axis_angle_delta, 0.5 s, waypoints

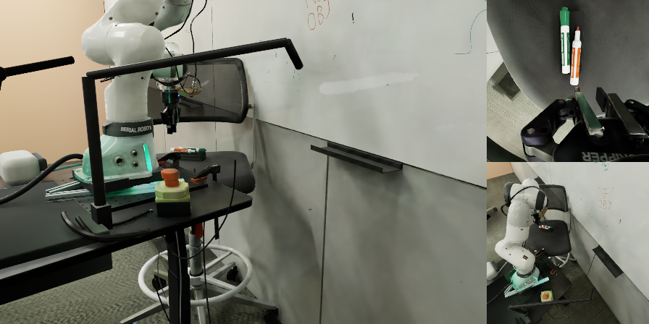R 365 427 45, -1 0 -100, -83 -56 1, 31. Camera -445 -1053 385, 60 75 -28, 78 -63 0

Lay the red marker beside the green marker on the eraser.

done
